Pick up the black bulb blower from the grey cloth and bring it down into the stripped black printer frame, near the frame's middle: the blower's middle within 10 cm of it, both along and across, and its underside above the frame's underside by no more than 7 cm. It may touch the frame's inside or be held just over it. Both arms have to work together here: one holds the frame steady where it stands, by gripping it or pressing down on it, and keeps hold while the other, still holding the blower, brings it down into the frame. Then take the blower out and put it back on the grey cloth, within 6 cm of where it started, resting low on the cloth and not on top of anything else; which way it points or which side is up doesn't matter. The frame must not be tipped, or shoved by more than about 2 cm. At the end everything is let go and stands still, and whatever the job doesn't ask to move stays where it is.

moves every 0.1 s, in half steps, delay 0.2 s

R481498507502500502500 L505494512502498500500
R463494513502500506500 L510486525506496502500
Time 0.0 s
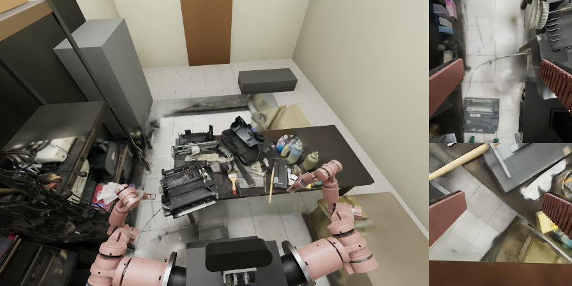C550 R609758376498595531571479567081e643729330 L386760359495596527600503508081e367733311

R436490524503500510500 L515478537510494503500
R418488530505500512500e472486526 L521474546512494501500e484468525
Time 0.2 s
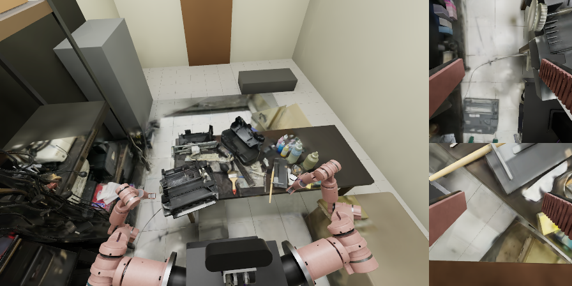C550 R606758377497595532570480568081e640730331 L387759362494596528599503510081e368732313

R397486535507500515500e464484530 L522472552514494501500e482464529
R389484538507498515500 L518472553514492505500
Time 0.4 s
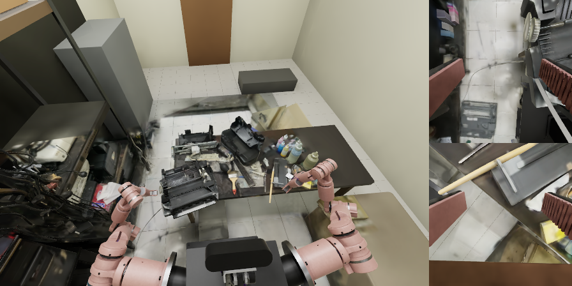C550 R597757381492594534572482567081e637729333 L390757367494594533599502513081e368730315

R381488542507498517500 L524476558514490503500
R379490546507498517500 L528480558514492503500
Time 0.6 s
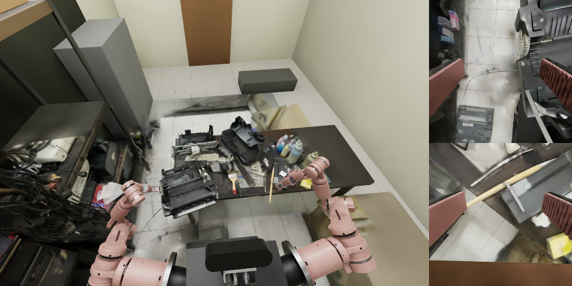C550 R585756385487592536572484568081e632728336 L391754372491593537599503517081e368727318

R378496548507498517500 L528488558514492503500e508480525
R378502548507500517500 L528494560514492503500e509482521
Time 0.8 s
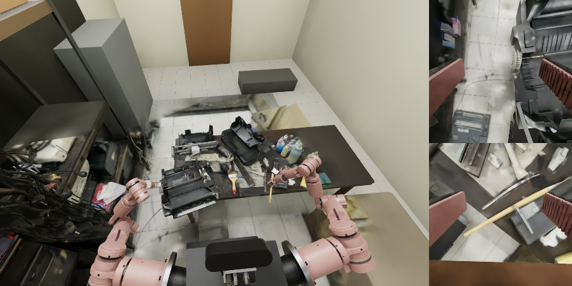C550 R572755390481590539572486568081e624729338 L394752379489590541598502521081e370725321

R382512550505498516500 L522502560512492503500
R384516552505498518500 L526508558512492503500
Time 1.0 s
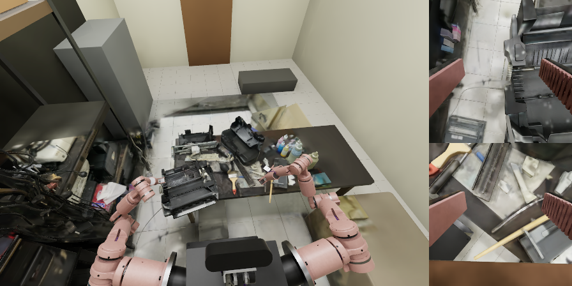C550 R560756395476588541573488567081e617730338 L397752385487588545597502524081e371724323

R386524552505500518500 L524508552512492503500
R388530554507498517500 L523508548512492503500
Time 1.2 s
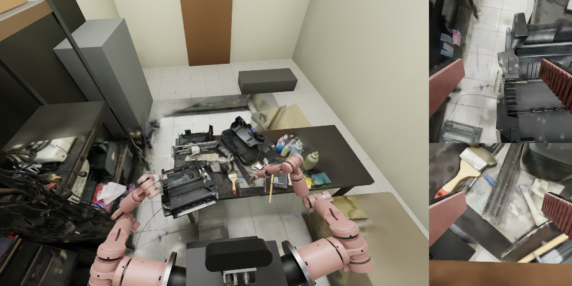C550 R547757402470585543573492567081e610731337 L400753392485586549596501528081e373724324

R392530553507498515500 L517508537508494501500
R398530551505498514500 L512506527506498500500
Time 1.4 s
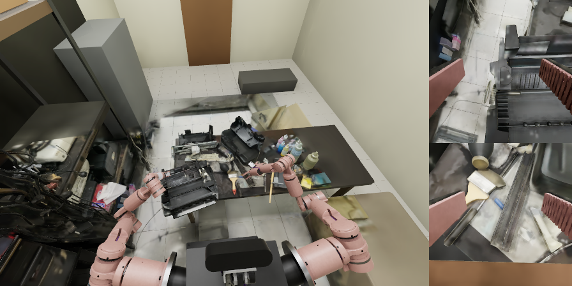C550 R535761408464581546573494568081e604732336 L403754397483584552595500531081e376724325

R411524542503498514500 L505500514
R425520535501500512500 L500500504
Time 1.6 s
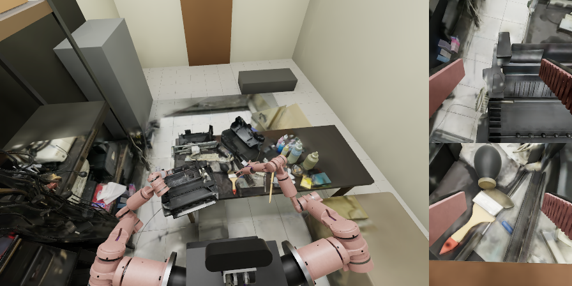C550 R525764414459578547573497568081e598732335 L404754400482582554595499532081e377724326

R448514524501500508500
R463508515
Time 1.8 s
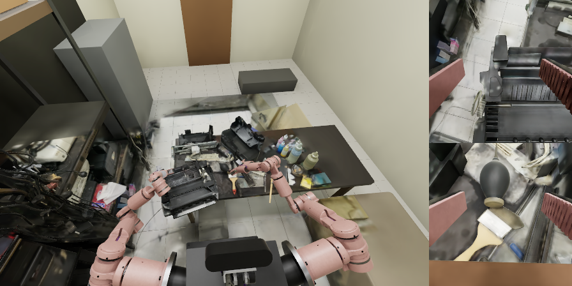C550 R517766418456576548573499568081e594731335 L405755400482582554595499532081e377724326

R481504509
R492498501
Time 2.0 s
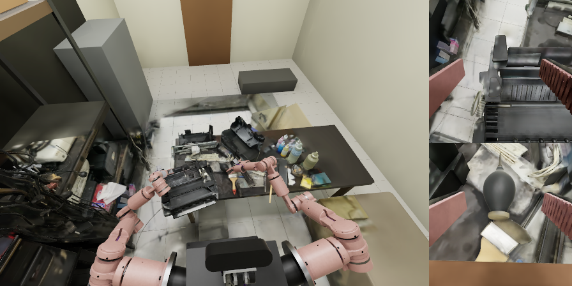C550 R513768420455575548573500568081e591730335 L405755400482582554595499532081e377724326

hold
hold
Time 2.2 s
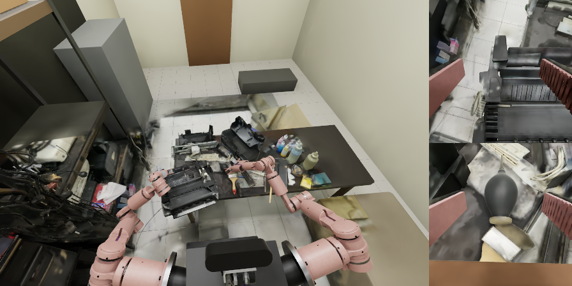C550 R513768420455575548573500568081e590730335 L405755400482582554595499532081e377724326

R487510507 L498512506500498500495
R477522516 L493524512500498500495
R473538520500500502495 L493526512500500502495
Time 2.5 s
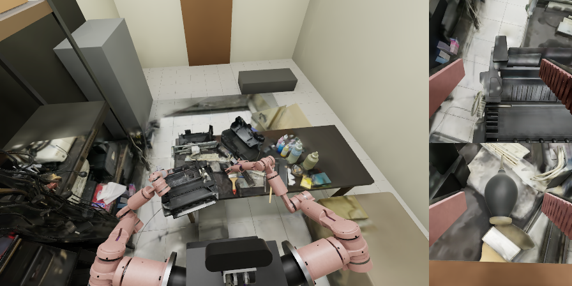C550 R512769421455575548573500568081e589729335 L404755401482582554595499532081e377725326

R470548522500500502495 L493524510500500502489
R477544518500500500493 L495524508500500500495
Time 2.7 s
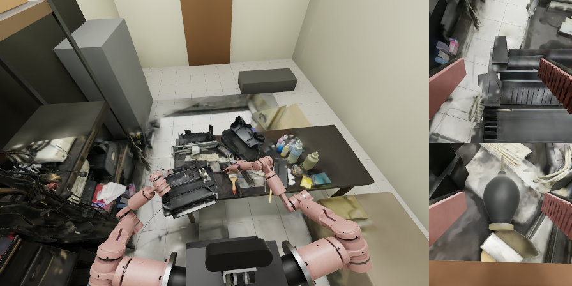C550 R509773424454574549573500568080e587728335 L404758403482582554594499533078e377725325

R483534513 L495522508500500500489
R487528511 L495520508500500500489
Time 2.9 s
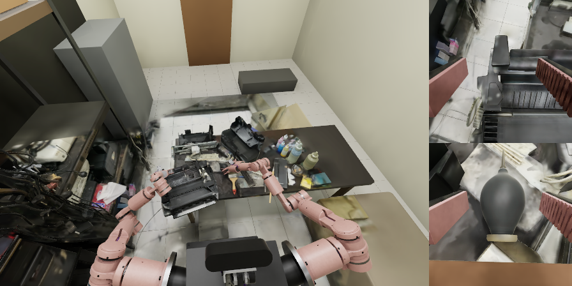C550 R506778426454574549573500568076e585728335 L404760403482582554594499533072e376726324

R487524509 L495520508500500500489
R492512503498500500495 L498512504498500500489
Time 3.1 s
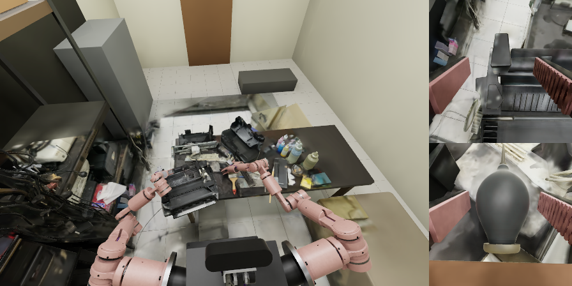C550 R505781427455574549573500568074e583726335 L403763404482582554594499533066e376727323

R496502500498500500495 L498504500498500500489
R498498500500500500489 L500500500500500500489
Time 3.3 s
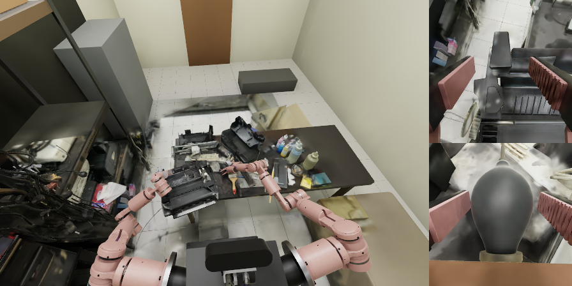C550 R505783428455575549573500568073e582726335 L403764405482582554594500533060e375727323

R498498500500500500489 L500500500500500500489
R498498500500500500489 L500500500500500500489
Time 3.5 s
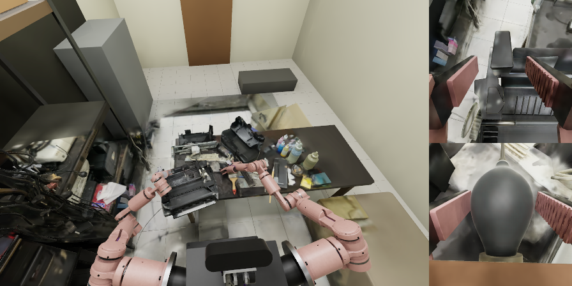C550 R505783428455575549573500568068e582725336 L403764405482582554594500533052e375727323

R498498498500500500489 L500500500500500500489
R500500498500500500489 L500500500500500500489
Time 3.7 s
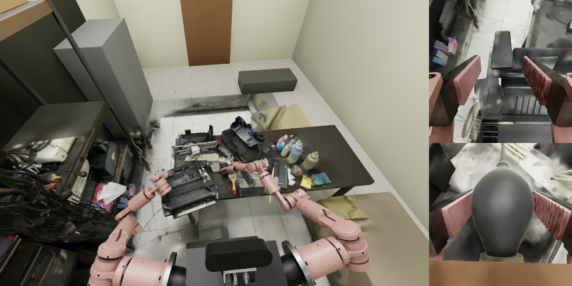C550 R505783428455575549573500568059e582725336 L403764405482582554594500533045e375727323

R500500500500500500489 L500500500500500500489
R500500500500500500489 L500500500500500500489
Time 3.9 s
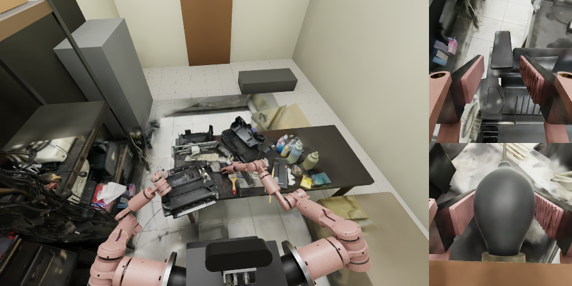C550 R504782428455574549573500568052e582725336 L403764405482582554594500533039e375727323

R500500500500500500489 L500500500500500500489
R500500500500500500489 L500500502500500500489
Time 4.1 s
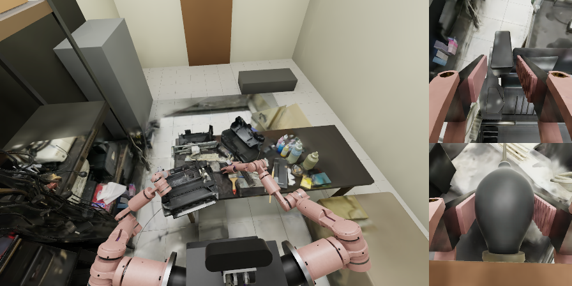C550 R504782428455574549573500568049e582725336 L403764405482582554594500533032e375727323

R500500500500500500495 L500500500500500500489
R500500500500500500495 L500500500500500500489
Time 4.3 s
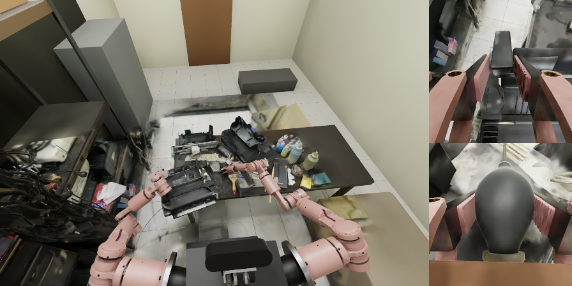C550 R504782428455574549573500568049e582725336 L403764405482582554594500533025e375727323

R500500500500500500495 L500500500500500500489
R500500500500500500505 L500500500500500500495
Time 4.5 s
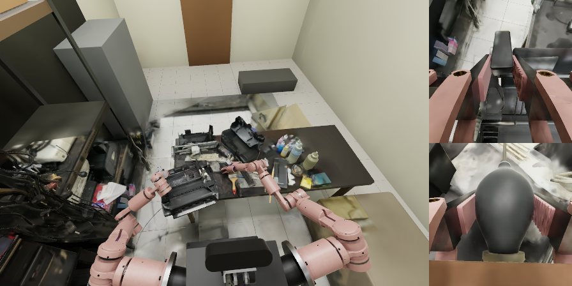C550 R504782428455574549573500568049e582725336 L403764405482582554594500533024e375727323

L500500500500500500495
L500500500500500500495
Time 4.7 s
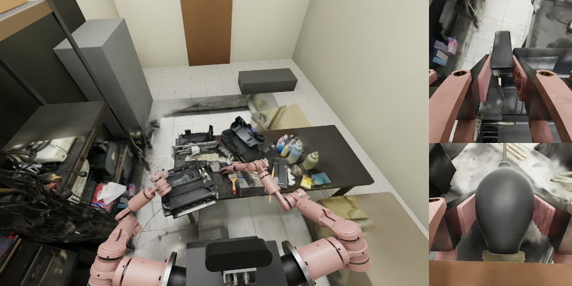C550 R504782428455574549573500568049e582725336 L403764405482582554594500533024e375727323

L500500500500500500505
hold
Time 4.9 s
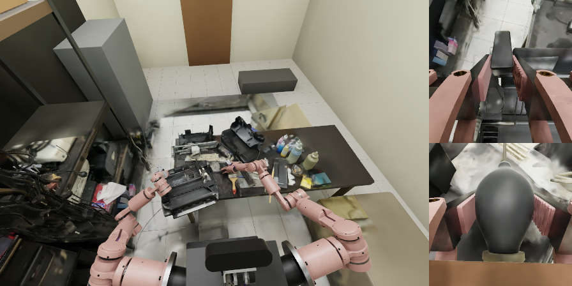C550 R504782428455574549573500568049e582725336 L403764405482582554594500533024e375727323

hold
R500478500500498502500
R500458500
R502430496502496500500
R503408490502494500500
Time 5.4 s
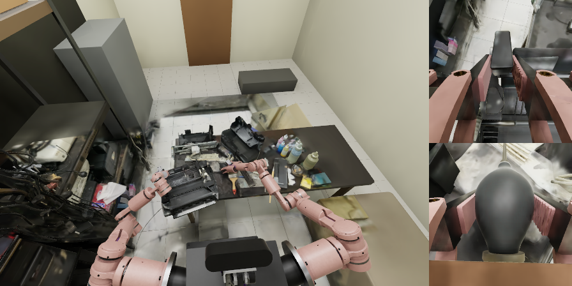C550 R504778428454574548572500569049e583725336 L403764405482582554594500533024e375727323

R499396484504494502500
R494392476504494504500
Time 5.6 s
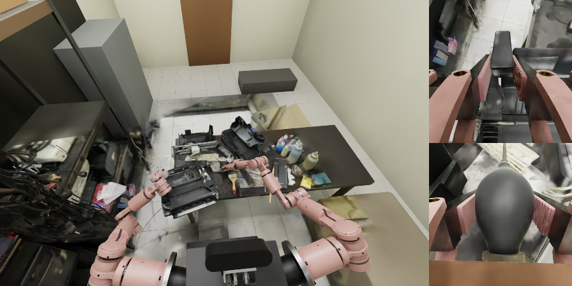C550 R505769426453574547571500571049e584724338 L403764405482582554594500533024e375727323

R461416459502492502500
R427438447504492502500
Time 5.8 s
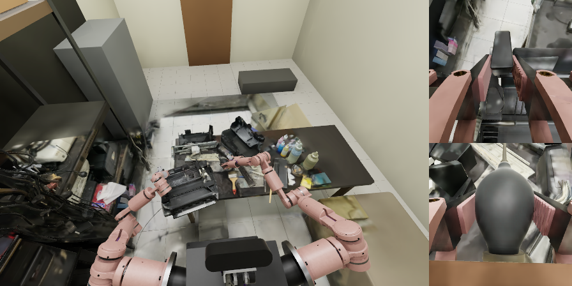C550 R504758423451573547569500573049e584722339 L403764405482582554594500533024e375727323

R402468437504492502500
R394492435502492502500
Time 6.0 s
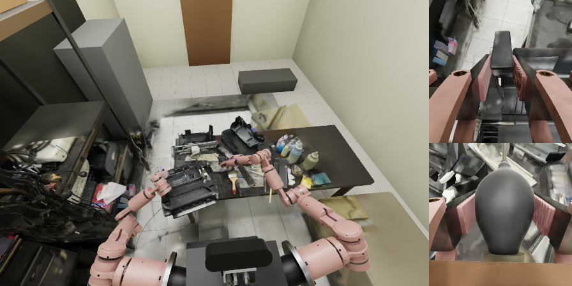C550 R497751418448572546567500574049e580720338 L403764405482582554594500533024e375727323

R390498432502492502500
R390498432502492502500
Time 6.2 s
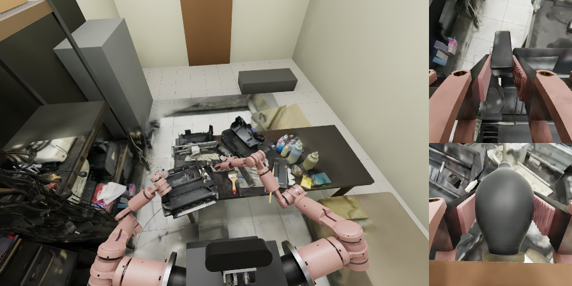C550 R486750411447572545565500576049e574719336 L403764405482582554594500533024e375727323

R389498430502492502500
R390498432502492502500
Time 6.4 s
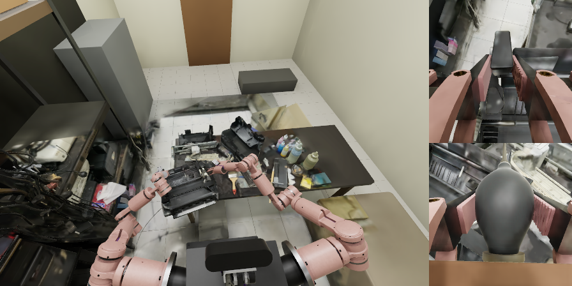C550 R474750404445571544563500578049e568717332 L403764405482582554594500533024e375727323

R394508433500492504500
R398516435500492504500
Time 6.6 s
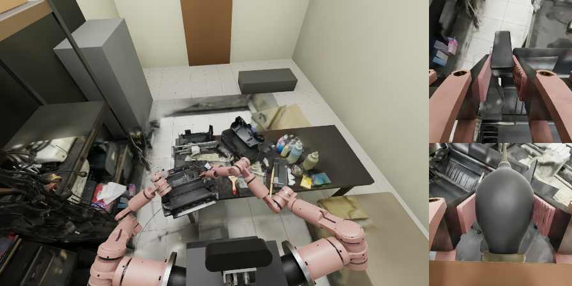C550 R462750397444570543561500579049e562714329 L403764405482582554594500533024e375727323

R433550455502492502500
R466578476502492500500
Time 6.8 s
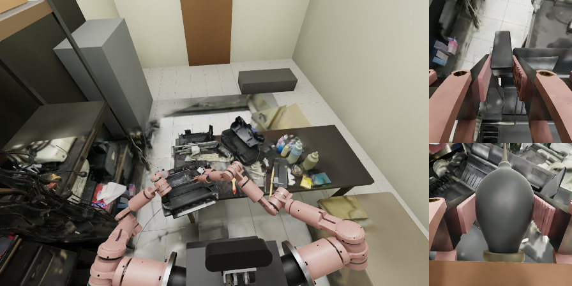C550 R452752391441569542559501581049e557712325 L403764405482582554594500533024e375727323

R491580491
R498562496
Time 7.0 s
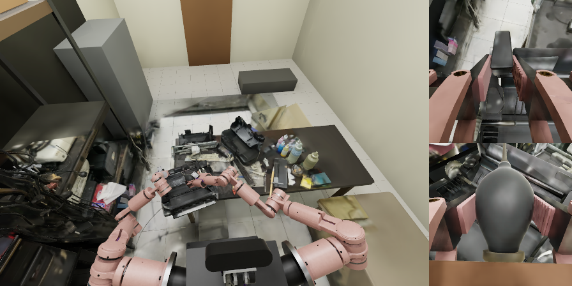C550 R448760389440568541556500583049e555712323 L403764405482582554594500533024e375727323

R500544498
R500534498e508502507
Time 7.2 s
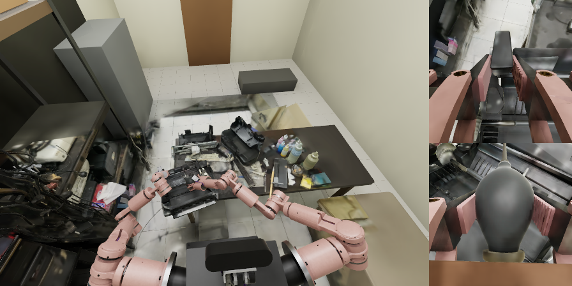C550 R447766388440568541556499583049e555713322 L403764405482582554594500533024e375727323

R500518500e507500509
R502502504
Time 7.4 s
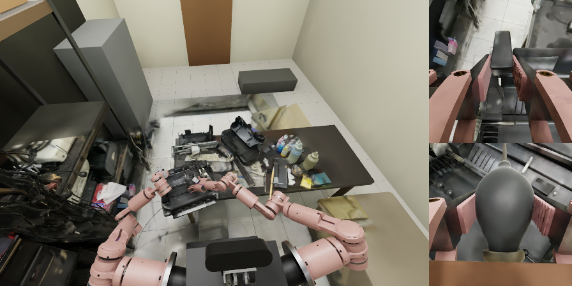C550 R447770387440569541556500583049e555713322 L403764405482582554594500533024e375727323

hold
hold
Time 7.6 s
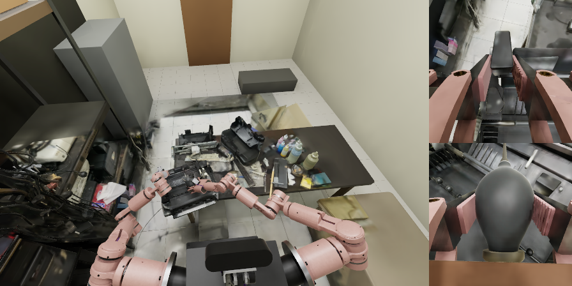C550 R447771388440569541556500583049e555713323 L403764405482582554594500533024e375727323

hold
hold
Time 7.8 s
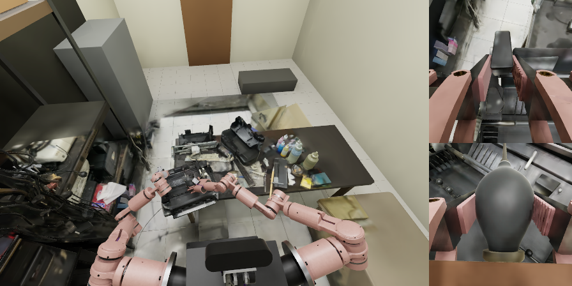C550 R447771388440569541556500583049e555713323 L403764405482582554594500533024e375727323

R500478500
R500456500
R504424504500504500500
R508402507498508500500
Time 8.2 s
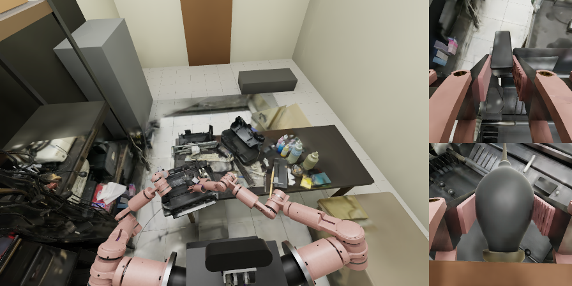C550 R447766388440569541556500583049e555712323 L403764405482582554594500533024e375727323

R542420533500508500500
R578448558500508498500
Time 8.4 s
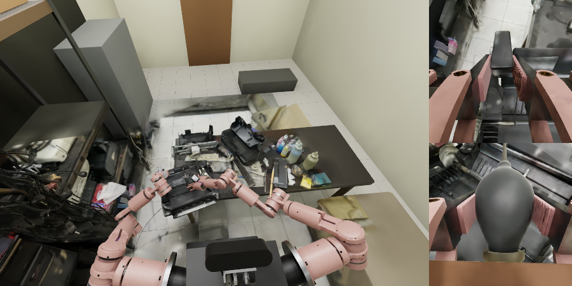C550 R448756388441570541558501581049e556710325 L403764405482582554594500533024e375727323

R601480573498508496500
R605492575498508498500
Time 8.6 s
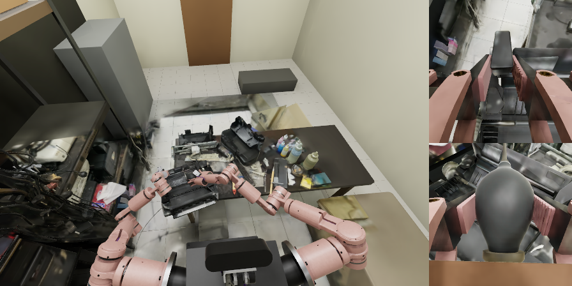C550 R456750394443570543561500579049e559711328 L403764405482582554594500533024e375727323

R611502578498508498500
R609502576500508498500
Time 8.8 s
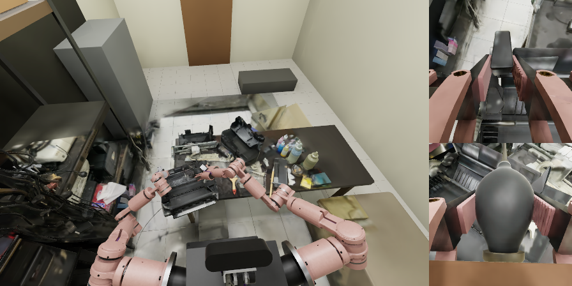C550 R467749402445571544563500578049e565713333 L403764405482582554594500533024e375727323

R609502576500508498500
R609502576498508498500
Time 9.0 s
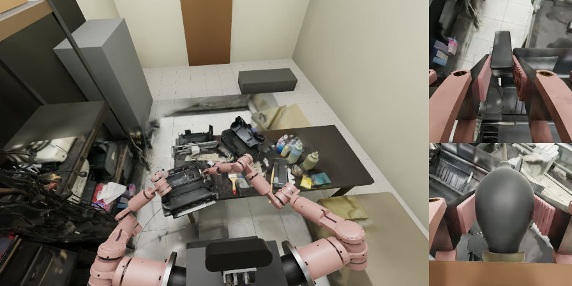C550 R479749410447571545565500576049e572715336 L403764405482582554594500533024e375727323

R597524573498510498500
R582548568498510498500
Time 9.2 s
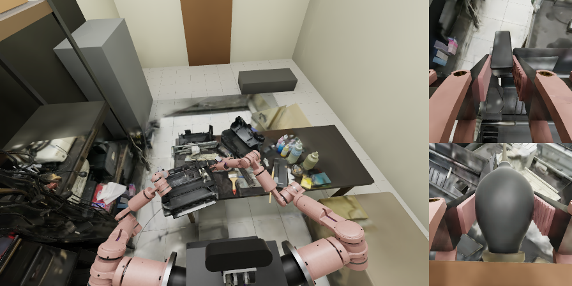C550 R490750417449572546567500574049e578716339 L403764405482582554594500533024e375727323

R547576547496508498500
R518592531498508498500
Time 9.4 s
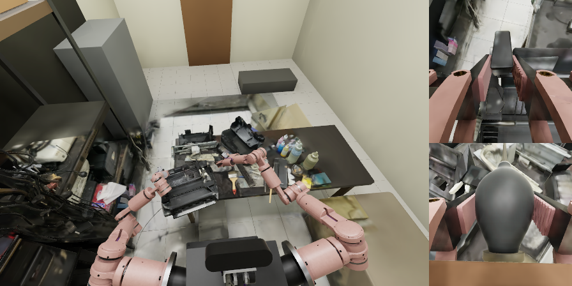C550 R499755425451573548569500572049e582717341 L403764405482582554594500533024e375727323

R501596516498506498500
R495592512
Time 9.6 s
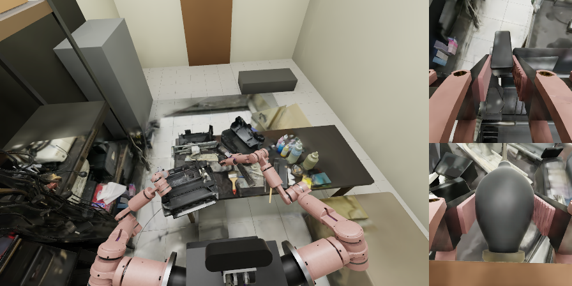C550 R501764429452573549572500570049e582719341 L403764405482582554594500533024e375727323

R496568506
R500548498
